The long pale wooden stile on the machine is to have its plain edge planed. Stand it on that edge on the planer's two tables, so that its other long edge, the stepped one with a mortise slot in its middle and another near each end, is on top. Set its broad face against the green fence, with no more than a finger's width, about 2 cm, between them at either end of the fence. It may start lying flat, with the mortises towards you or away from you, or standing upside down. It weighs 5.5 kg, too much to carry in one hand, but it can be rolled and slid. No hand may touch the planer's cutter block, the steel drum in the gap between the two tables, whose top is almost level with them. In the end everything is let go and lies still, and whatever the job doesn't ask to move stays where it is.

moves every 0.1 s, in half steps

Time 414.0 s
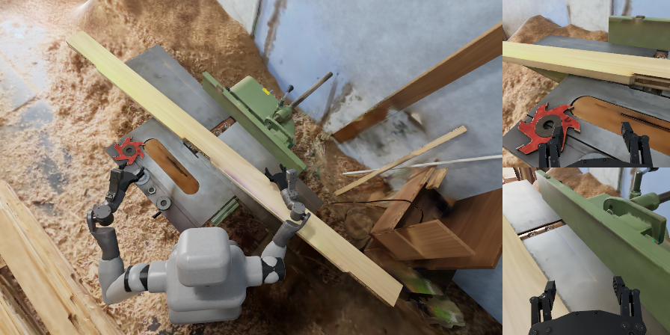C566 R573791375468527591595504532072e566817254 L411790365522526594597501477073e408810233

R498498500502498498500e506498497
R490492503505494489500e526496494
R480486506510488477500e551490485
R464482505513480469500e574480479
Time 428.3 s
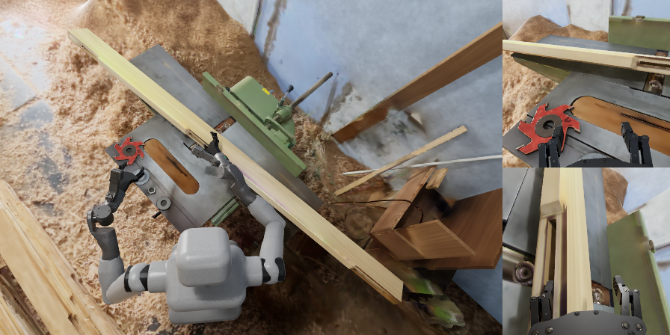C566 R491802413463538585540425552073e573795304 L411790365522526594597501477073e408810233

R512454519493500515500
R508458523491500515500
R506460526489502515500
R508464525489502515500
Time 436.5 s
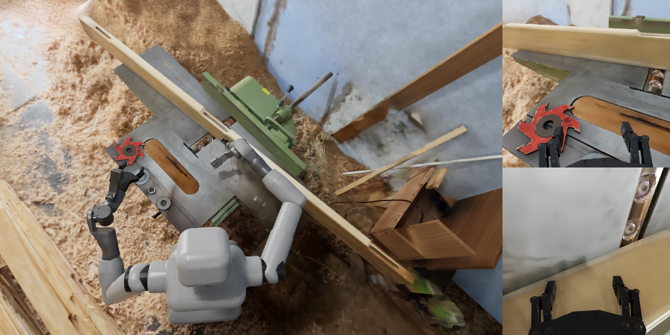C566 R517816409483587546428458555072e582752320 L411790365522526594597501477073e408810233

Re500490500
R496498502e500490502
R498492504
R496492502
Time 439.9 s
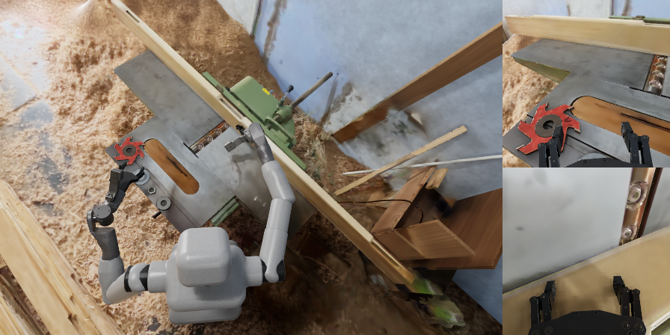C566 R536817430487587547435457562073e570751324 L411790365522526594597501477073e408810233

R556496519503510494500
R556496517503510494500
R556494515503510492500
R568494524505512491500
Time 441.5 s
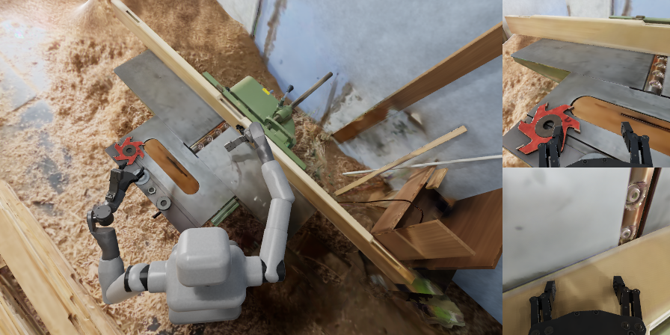C566 R536816430487588547435457562073e570750324 L411790365522526594597501477073e408810233

R506502499
R488490477
R472480456
R460478456
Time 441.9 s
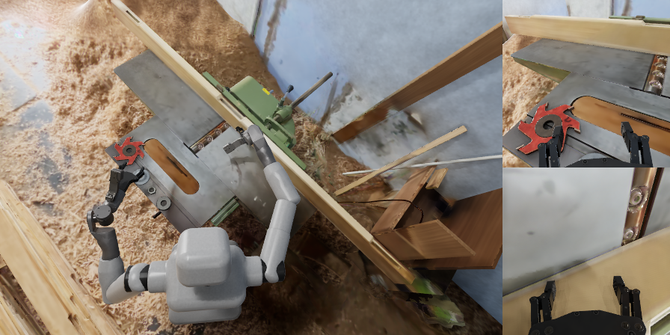C566 R534815426489588547435458564073e576749323 L411790365522526594597501477073e408810233

R459460452
R469444443
R477424444
R485418447
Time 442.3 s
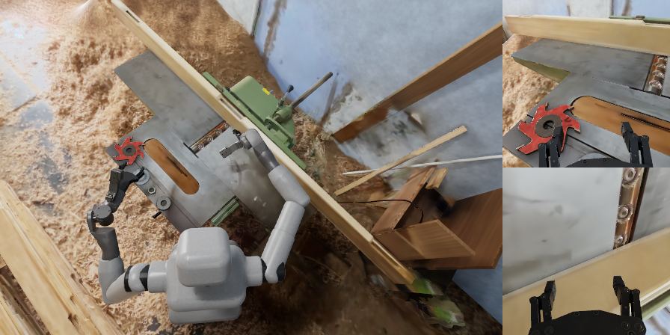C566 R531804415489588546435458564073e584746320 L411790365522526594597501477073e408810233

R491446471
R489478489
R491500495
R491500495
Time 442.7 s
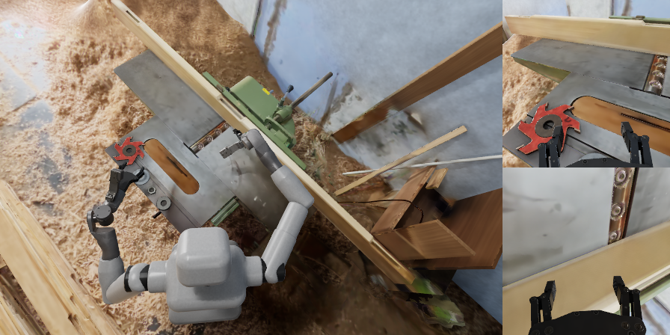C566 R530799413488587547435457563072e587744319 L411790365522526594597501477073e408810233

R491500495
R491500495
R494500497
hold
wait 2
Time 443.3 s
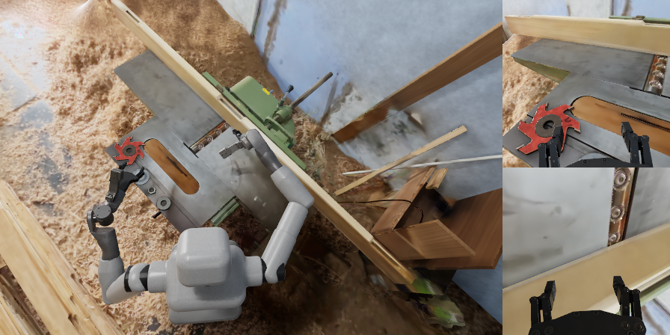C566 R530799413488588547435457563072e587744319 L411790365522526594597501477073e408810233

hold
hold
hold
hold
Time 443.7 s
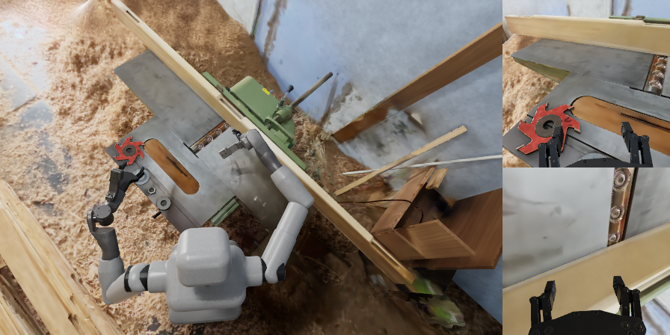C566 R530799413488588547435457563072e587744319 L411790365522526594597501477073e408810233

hold
hold
hold
hold
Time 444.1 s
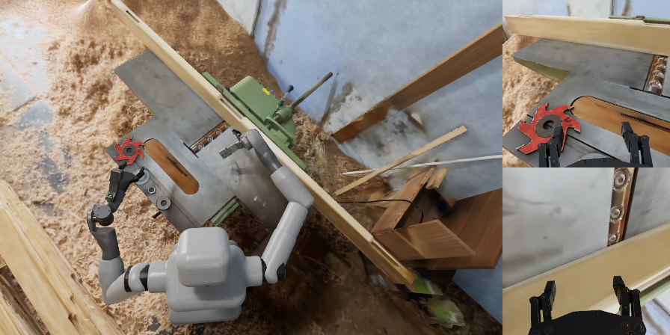C566 R530799413488588547435457563072e587744319 L411790365522526594597501477073e408810233

hold
hold
hold
hold
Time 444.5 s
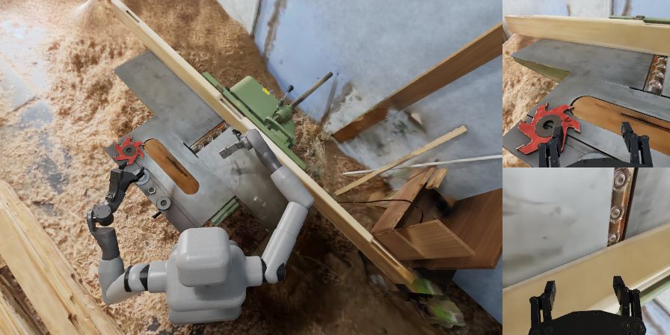C566 R530799413488588547435457563072e587744319 L411790365522526594597501477073e408810233

done
